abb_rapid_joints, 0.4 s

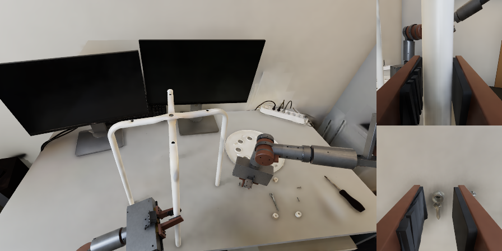R joints -29 61 5 -87 -114 -78 91, 581 -275 26, 0 0 -100, 35 94 0, 20. L joints -65 -89 129 -105 60 -33 -52, 366 23 225, 26 -93 27, -97 -25 7, 19. Torso joints 567. Base. Head 0 42. Camera 152 -2 761, 75 -1 -67, 0 -100 1
T_ROB_R: MoveAbsJ [-29.4,60.5,5.4,-86.7,-114.3,-77.7,90.7], vmax, fine, tool0;
T_ROB_R: g_MoveTo 19.8;
T_ROB_L: MoveAbsJ [-64.6,-89.0,128.9,-104.6,60.3,-33.4,-52.4], vmax, fine, tool0;
T_ROB_L: g_MoveTo 19.2;
Set_torso [566.8];
Set_base [0.0,0.0,0.0];
Set_head [0.0,42.0];

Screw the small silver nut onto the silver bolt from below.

T_ROB_R: MoveAbsJ [-29.6,60.6,5.3,-86.8,-114.5,-77.6,90.7], vmax, fine, tool0;
T_ROB_R: g_MoveTo 18.4;
T_ROB_L: g_MoveTo 0.0;
Set_head [0.0,41.8];
